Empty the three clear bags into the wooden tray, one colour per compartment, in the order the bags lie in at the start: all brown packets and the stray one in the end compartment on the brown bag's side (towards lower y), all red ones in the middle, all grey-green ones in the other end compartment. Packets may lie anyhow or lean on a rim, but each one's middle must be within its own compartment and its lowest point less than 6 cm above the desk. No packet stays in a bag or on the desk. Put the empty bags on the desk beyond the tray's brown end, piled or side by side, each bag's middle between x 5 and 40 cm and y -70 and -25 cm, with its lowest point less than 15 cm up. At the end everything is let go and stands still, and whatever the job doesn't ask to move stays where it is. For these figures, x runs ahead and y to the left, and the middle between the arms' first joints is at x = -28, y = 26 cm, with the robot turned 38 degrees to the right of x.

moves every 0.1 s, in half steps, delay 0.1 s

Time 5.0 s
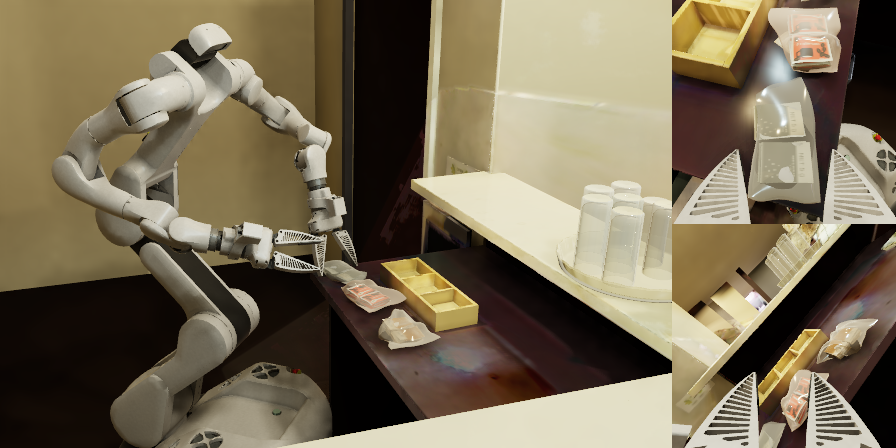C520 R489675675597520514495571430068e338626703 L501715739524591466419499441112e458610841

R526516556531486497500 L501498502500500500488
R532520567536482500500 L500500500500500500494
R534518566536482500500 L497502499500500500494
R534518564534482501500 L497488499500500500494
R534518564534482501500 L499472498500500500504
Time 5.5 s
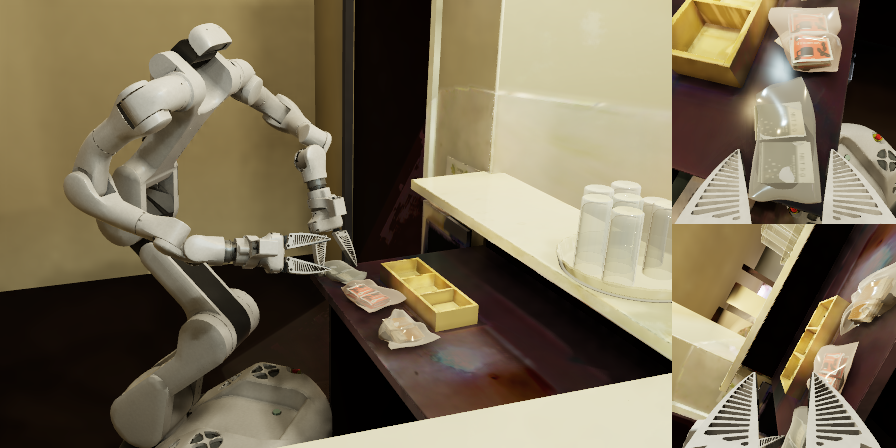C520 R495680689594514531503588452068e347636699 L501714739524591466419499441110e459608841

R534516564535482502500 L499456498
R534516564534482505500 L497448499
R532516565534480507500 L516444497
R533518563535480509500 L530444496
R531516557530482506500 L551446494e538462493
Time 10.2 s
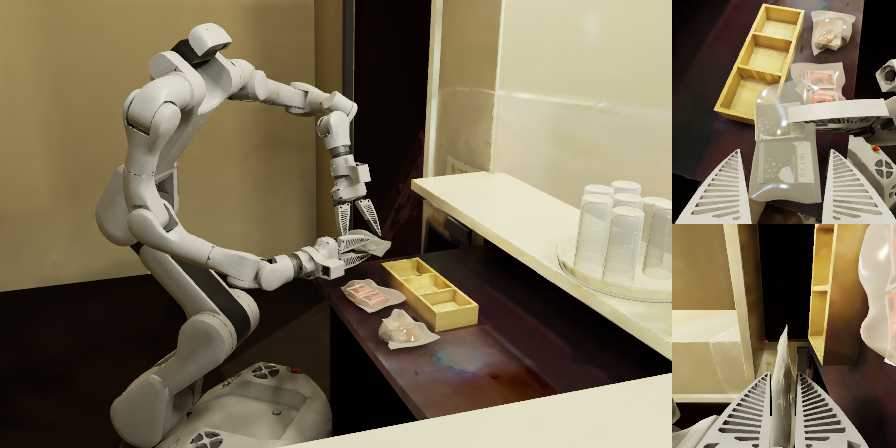C520 R523688726581500559500600500032e384653692 L518689736524591466418500442110e472595838

R499502498500500500495
R499502498500500500495
R499502498500500500507
L499500498500500500514
L499500498500500500511
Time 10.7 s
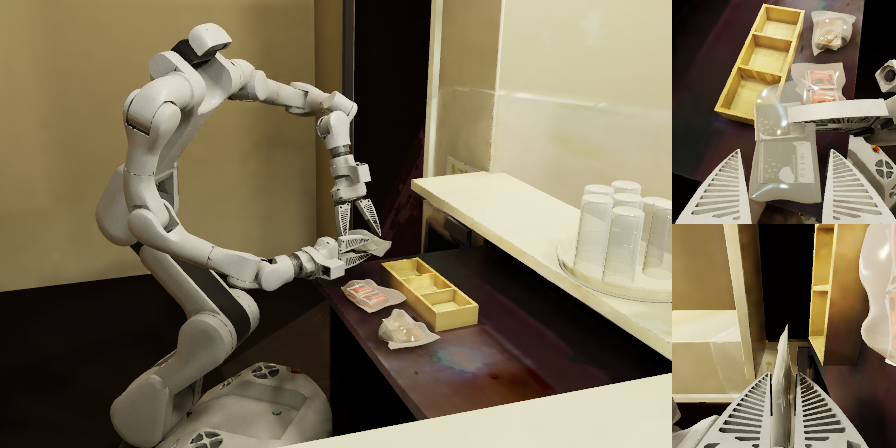C520 R523688726580500559500600501031e385653692 L518689736524591466418500442111e472595838

L502498499500500500508
hold
hold
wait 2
L494472506499500498500
L487444511497500497500
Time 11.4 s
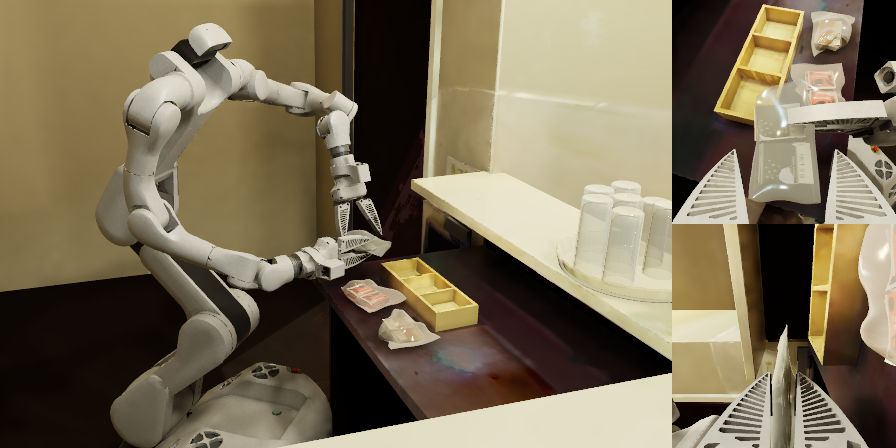C520 R523688726580500559500600501031e385653692 L518688736524591465418499442119e471594839

L484448514
L477456502494502496500e462500520
L486444486487502492500e452532521
L471452483485502495500
R518502515502508506500 L474450475485502493500
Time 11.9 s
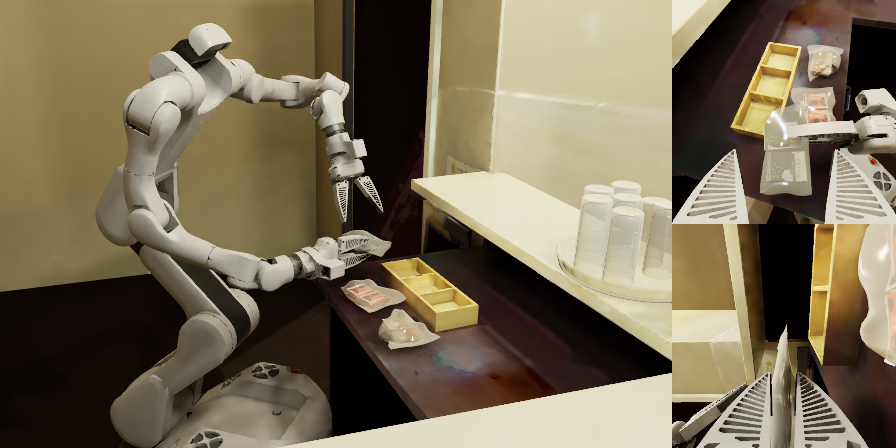C520 R523688726580500559500600501031e385653693 L518670735531585458418501442119e463590843

R538504529506516511500 L481446471484502491500
R544500540510520511500 L487440469481502490500e460516514
R530500532509514507500e493488528 L490460478487500494500e471498513
R534504535512516510500e494488525 L485494488
R547514536515522518500 L494500496
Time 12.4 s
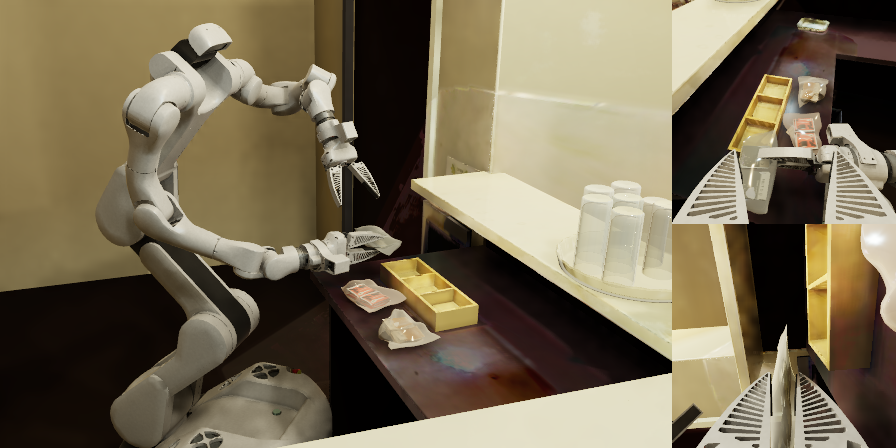C520 R532689732587503549493600506031e386649702 L515658730537577448418500442119e454596847

R534504530513516512500
R522500520521510512500e505494513 Le495478504
R520510514529510515500e505498502 Le496476506
R513512508529506515500 L496504499
R509506501530504513500
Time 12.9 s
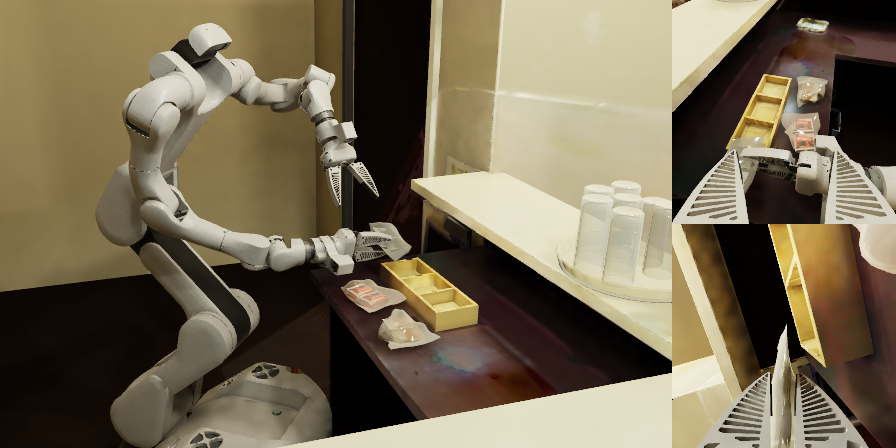C520 R539692737591507540482595524031e387647707 L515658729536577448418500442119e454593847

R506500498527502511500
R506496500526502512500e498508484
R506492498525502510500e492512477
R502504495520502510500 Le497484503
R503496497520502510500 Le497484503
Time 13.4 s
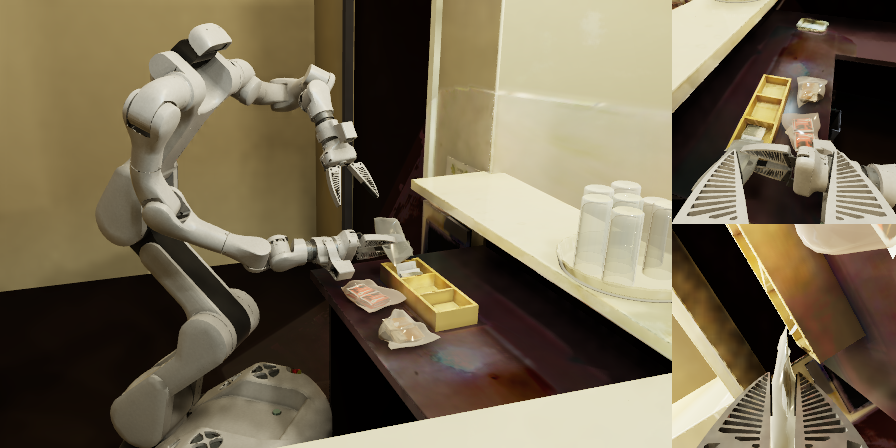C520 R540692736592507539474585546031e388648706 L515657729537577448418500442119e454593847

R503488497522502509500e494506489 L496504501
R503480497522502507500e488508483
R502484495516500509500
R504476494518500508500
R502472495522502509500
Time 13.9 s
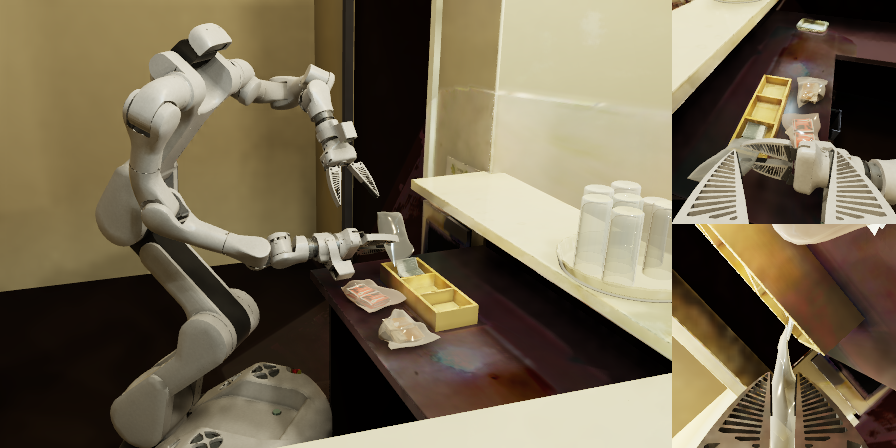C520 R541689734591507540468573560031e387648705 L515658729537577448418500442119e454591847

R501474496520502510500e481504490
R499476498517502507500e478508480
R497490497511500507500
R500486500510500505500
R499484504510502505500
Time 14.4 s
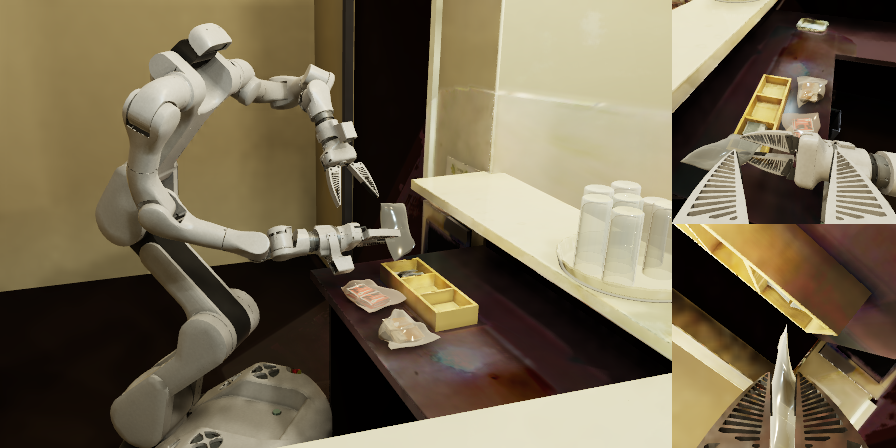C520 R542683733591507540465562570031e385649704 L515658729537577448418500442119e453591847

R499488503510502505500e486506484 Le498490501
R499490503510500505500e485510476 Le498488501
R499494498506500504500 L497504499
R499488503507500502500
R498490507507500502500
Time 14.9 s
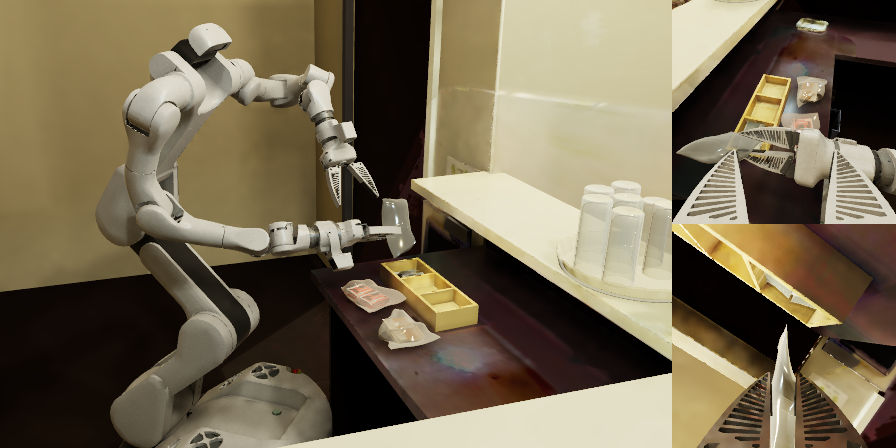C520 R542680732592507539464556574031e383649702 L515658729536577448418500443119e453590848

R496496508e493504487
R496498508e493506487
hold
R499496504
R499496504
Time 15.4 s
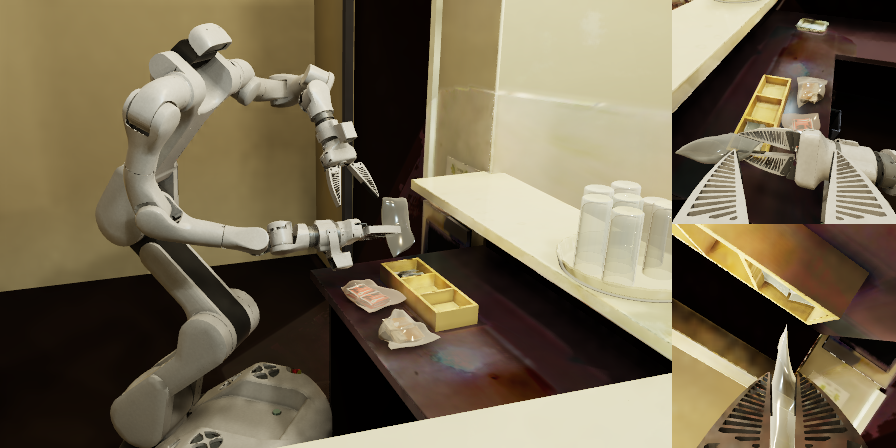C520 R542680732592508539463555575031e382650701 L515658729537577448418500442119e453589848

R499496504
hold
hold
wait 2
R511502473492502503500
R522502443485504505500
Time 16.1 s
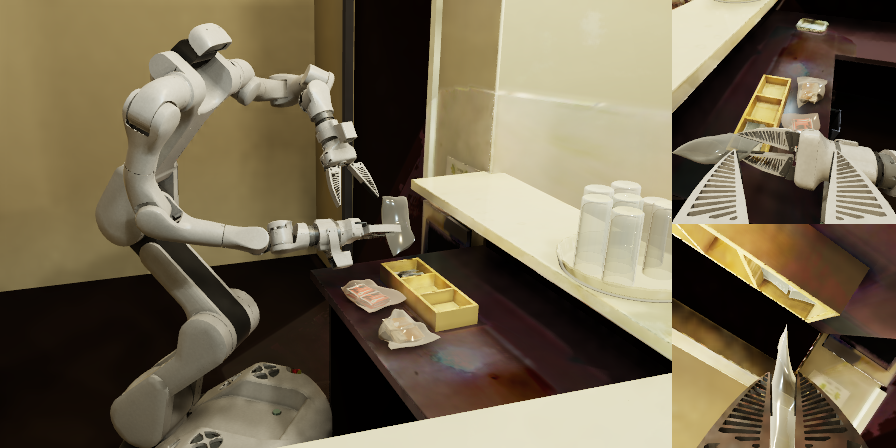C520 R542679733592508539463554575031e382650700 L515658729537577448418500443119e453589848

R527502422479508506500
R520502444484506503500
R520504444486506503500
R525508432482506504500e513510476
R527506422479508506500e516512473
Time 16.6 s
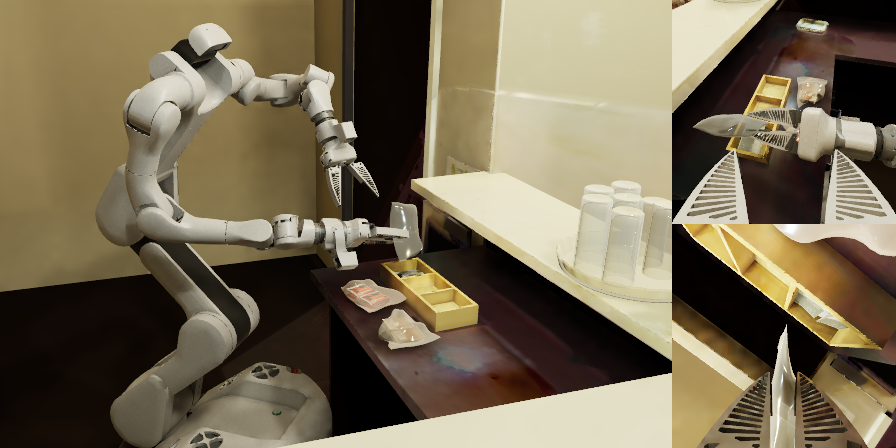C520 R547680719593516534464562570031e384651698 L515658729537577448418500443119e453589848

R520504442484506503500
R522504441486506503500
R524510430481506507500
R529506420479508506500
R522502441486506503500
